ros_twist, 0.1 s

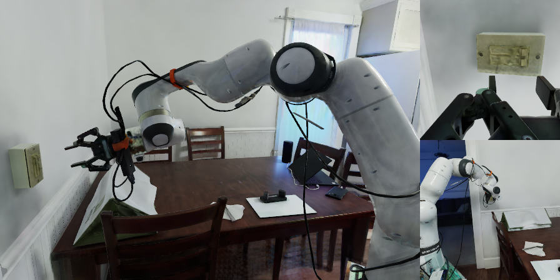R 818 237 383, 66 72 -23, 17 16 97, 51. Camera 90 568 598, 55 -81 -22, -82 -57 2

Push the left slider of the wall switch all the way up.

twist: {linear: {x: -0.002, y: 0.006, z: 0.004}, angular: {x: 0.00, y: -0.03, z: 0.01}}
gripper: {position: 0.087}
